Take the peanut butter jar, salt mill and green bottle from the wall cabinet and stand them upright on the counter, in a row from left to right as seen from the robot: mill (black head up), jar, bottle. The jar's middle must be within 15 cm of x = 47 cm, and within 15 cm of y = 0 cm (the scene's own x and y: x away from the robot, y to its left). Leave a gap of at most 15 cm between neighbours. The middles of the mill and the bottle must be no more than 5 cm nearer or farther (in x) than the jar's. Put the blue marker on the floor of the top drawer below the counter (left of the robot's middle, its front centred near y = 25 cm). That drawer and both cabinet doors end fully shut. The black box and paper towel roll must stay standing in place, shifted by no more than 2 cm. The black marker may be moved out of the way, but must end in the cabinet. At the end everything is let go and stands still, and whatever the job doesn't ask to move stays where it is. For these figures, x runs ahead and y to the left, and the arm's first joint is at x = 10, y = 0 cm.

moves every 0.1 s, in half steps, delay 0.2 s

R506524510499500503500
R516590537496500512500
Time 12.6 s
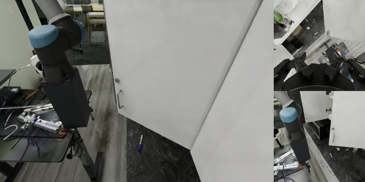C540 R480527408499600498436498423085

R516676578491498522500
R492740611483498530500
R453754624478496528500
R424722609476496522500
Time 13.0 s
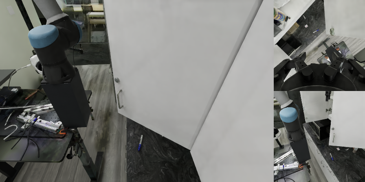C540 R482546417491599495437490423085

R427652572481496514500
R456572532491498508500
R483522506
R494504499
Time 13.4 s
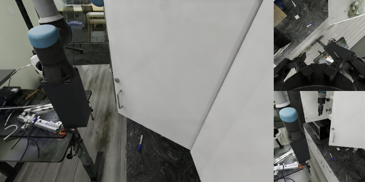C540 R472581434480596482441473424085

R494504499
R494504499
R494504499
R497502499
hold
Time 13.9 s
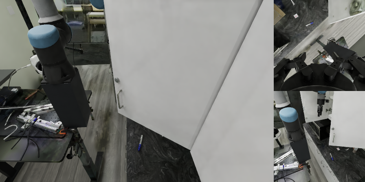C540 R471582434479596481441472424085

R501504502
R509510506
R518520514
R530530526500502500500
R541542536
R549556545499504498500
